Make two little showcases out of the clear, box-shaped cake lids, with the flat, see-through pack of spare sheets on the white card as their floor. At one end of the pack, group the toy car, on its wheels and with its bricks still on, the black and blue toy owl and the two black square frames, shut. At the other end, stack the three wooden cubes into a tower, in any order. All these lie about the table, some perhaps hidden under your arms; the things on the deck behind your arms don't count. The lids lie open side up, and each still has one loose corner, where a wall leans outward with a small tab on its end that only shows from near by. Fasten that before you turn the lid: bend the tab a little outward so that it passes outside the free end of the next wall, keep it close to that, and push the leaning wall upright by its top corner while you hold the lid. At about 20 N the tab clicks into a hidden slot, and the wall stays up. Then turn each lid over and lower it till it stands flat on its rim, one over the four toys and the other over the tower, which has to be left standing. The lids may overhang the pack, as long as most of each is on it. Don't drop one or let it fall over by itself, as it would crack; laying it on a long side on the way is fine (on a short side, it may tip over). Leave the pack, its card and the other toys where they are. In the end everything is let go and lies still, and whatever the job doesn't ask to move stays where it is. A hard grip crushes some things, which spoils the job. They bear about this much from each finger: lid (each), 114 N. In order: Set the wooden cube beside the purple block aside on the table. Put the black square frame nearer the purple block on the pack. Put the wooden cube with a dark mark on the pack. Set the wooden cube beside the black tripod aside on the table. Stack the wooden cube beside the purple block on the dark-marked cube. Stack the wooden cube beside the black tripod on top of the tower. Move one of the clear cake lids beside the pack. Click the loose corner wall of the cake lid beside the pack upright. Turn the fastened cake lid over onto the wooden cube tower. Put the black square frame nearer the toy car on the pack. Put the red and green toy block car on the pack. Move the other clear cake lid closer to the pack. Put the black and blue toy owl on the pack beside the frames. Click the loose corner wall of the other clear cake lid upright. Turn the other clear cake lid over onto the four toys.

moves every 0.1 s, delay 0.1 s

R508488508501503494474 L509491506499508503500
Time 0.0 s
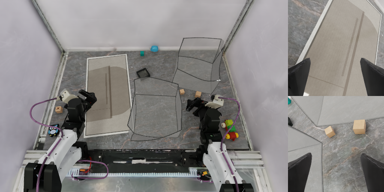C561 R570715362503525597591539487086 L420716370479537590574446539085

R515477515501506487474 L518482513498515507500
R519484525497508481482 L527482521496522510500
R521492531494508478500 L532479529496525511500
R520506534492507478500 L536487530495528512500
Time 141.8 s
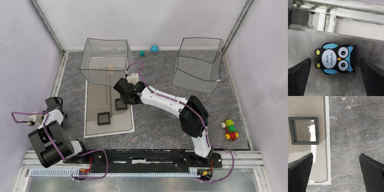C561 R487716365495581558599499511081 L372737330431572488484501599084

R531504492497499500500
R530502493497499501500
R530504491497498501500
R540509486496498499500
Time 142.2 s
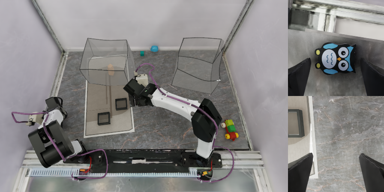C561 R498715362495582557599499510081 L372737330431572488484501599084

R531507489496498499500
R530505490497498500500
R531506490496497500500
R542511485495497498500
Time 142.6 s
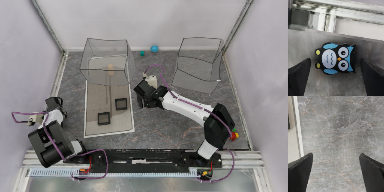C561 R509714359495582557599499511081 L372737330431572488484501599084

R532509489495498499500
R530507488496497499500
R531509486495496499500
R542512482493496498500
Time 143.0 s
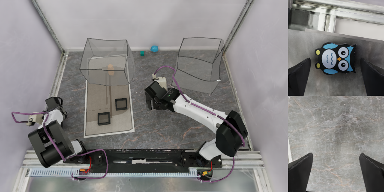C561 R521713355495583556599498511081 L372737330431572488484501599084

R531510487494497498500
R531508486494497498500
R532511483493495498500
R542515479492496497500
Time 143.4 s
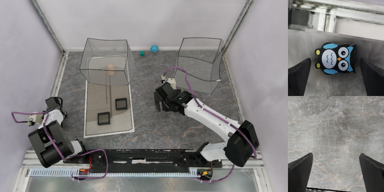C561 R530711353494583556599499511081 L372737330431572488484501599084

R546512478492495497500
R544510478493494498500
R541511479492493498500
R542513478491492498500
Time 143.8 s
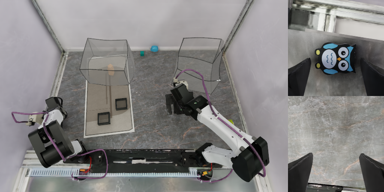C561 R546710349495583556599499511081 L372737330431572488484501599084

R541512478491492499500
R537513478491491499500
R536513478492490499500
R535512479492490500500
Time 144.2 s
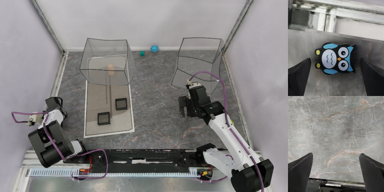C561 R561709344496583555599498511081 L372737330431572488484501599084

R534512480492490501500
R534511481493491501500
R532511482494490502500
R531511484494490503500
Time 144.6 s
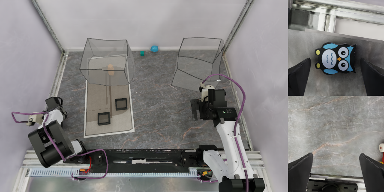C561 R574708341498584555599496510081 L372737330431572488484501599084

R531510485494492503500
R530509487495493504500
R530506490496494505500
R519503495498493505500
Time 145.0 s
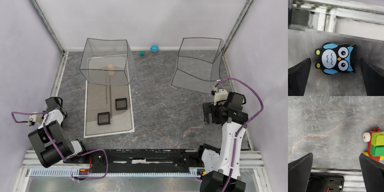C561 R588710335502586552600494506081 L372737330431572488484501599084

R520500498500493505500
R522501498500494506500
R531500495500497506500
R522501498501496506500
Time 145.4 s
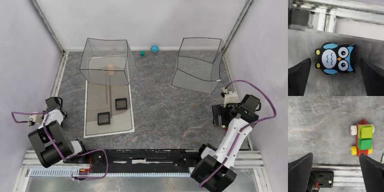C561 R598709332503587549600494504081 L372737330431572488484501599084

R519503500501494506500
R516503501502494506500
R519503501502496506500
R518504501502497506500
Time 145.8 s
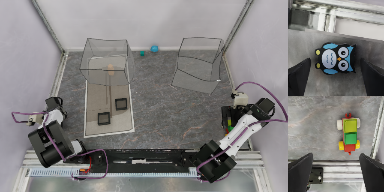C561 R608709329504588548600494503081 L372737330431572488484501599084

R511504503503496506500
R506506505503496507500
R503509505503497507500
R501511506503497508500
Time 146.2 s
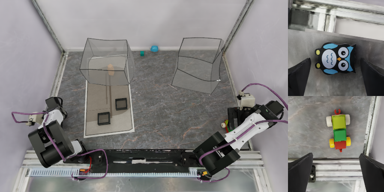C561 R614709328504588547600494503081 L372737330431572488484501599084

R501511506503497508500
R501511506503497507500
R502512507504498507500
R502511507504498506500
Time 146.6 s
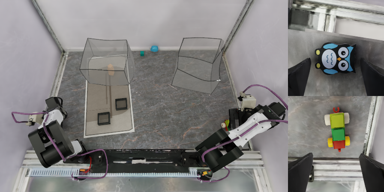C561 R615711327503589546600495503081 L372737330431572488484501599084

R500510507504498507500
R497510507504498507500
R495509507504498507500
R494508507504498507500
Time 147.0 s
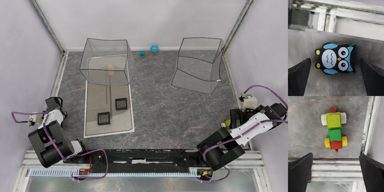C561 R617712327503589546600495503081 L372737330431572488484501599084

R493508507504498507500
R493508507503499508500
R493508506503499507500
R494506504502499506500
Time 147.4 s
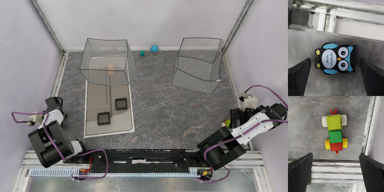C561 R617713328501588548600497504081 L372737330431572488484501599084

R496503502502500503500
R498500501
hold
hold
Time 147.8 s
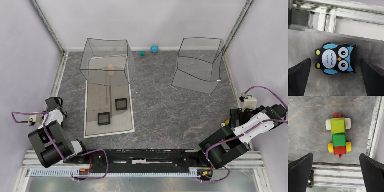C561 R615714329497587550600501505081 L372737330431572488484501599084

hold
hold
R507512504500496498479
R514524509501493496479
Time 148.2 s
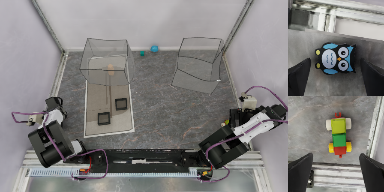C561 R615714329497587550600501505079 L372737330431572488484501599084

R514525510501492496485
R510528510501494497500
R506526509502496497500
R503527509502497498500
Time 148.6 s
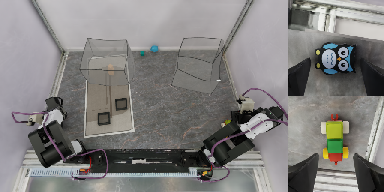C561 R618722330495587549600500509061 L372737330431572488484501599084

R501527508
R502522509
R503513508
R502510507501499499500
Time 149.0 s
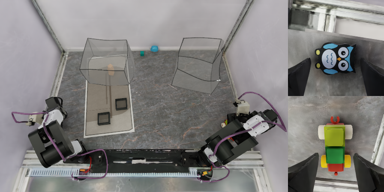C561 R617730331494587549599500511061 L372737330431572488484501599084

R501509506
R498511505
R497512503
R497511503499499501500
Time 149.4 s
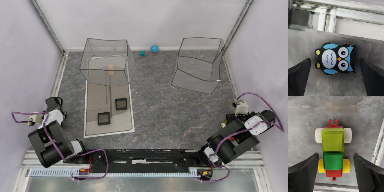C561 R618733332495586550599499511061 L372737330431572488484501599084

R497511503
R497510504
R498508503
R499504502
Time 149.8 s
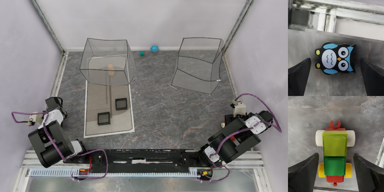C561 R617736332494587550599500512061 L372737330431572488484501599084

R500502502
R499502501
R498502501
R498502501
R498502501
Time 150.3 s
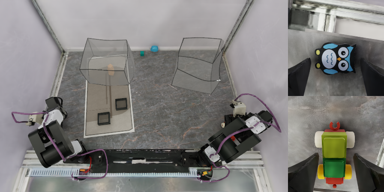C561 R617736332494586550599499513061 L372737330431572488484501599084

R499502500
hold
hold
hold
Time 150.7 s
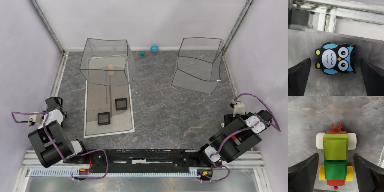C561 R616737333493587550599500512061 L372737330431572488484501599084

hold
R501500499499500500460
R501500499499500500460
R501500499499500500460
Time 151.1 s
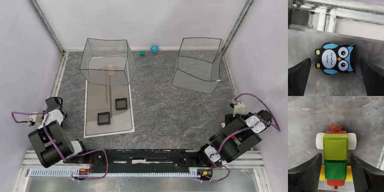C561 R616737333493587550599501512040 L372737330431572488484501599084

R501500499499500500469
R501500499499500500469
R501500499499500500469
R500500499
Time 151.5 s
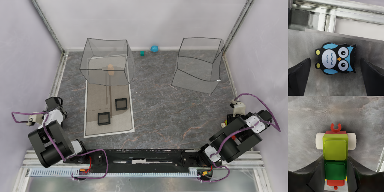C561 R616737333493587550599501512031 L372737330431572488484501599084

hold
R495499496498500503490
R492498493497500504490
R492487494497500504490
R492477494497500504490
R489466499499499502490
R487458503502497499490
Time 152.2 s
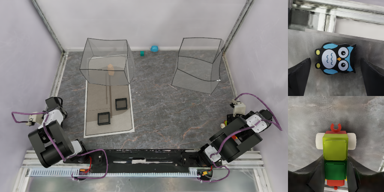C561 R615735331490588546599505512031 L372737330431572488484501599084

R472464505503494498490
R459474505502491499490
R454484504501491501490
R451492502500491502490
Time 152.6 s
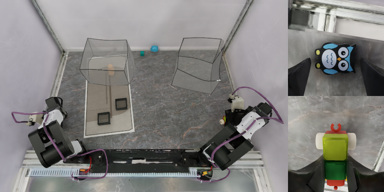C561 R609724334490588547598500520031 L372737330431572488484501599084

R450498500499492503490
R451499500500491502490
R451498502501491501490
R453498503501492501490
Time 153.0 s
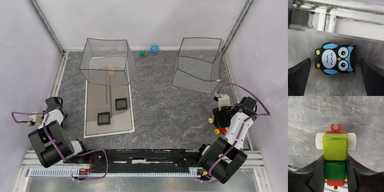C561 R594723336483588545594501534031 L372737330431572488484501599084

R453498504501492501490
R455499505501492501490
R456499507502492501490
R457498509503492501490
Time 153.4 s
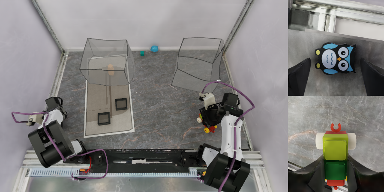C561 R576722337476588540587501550031 L372737330431572488484501599084

R470498509504496501490
R470497510505495501490
R468497510505494501490
R459496511505490501490
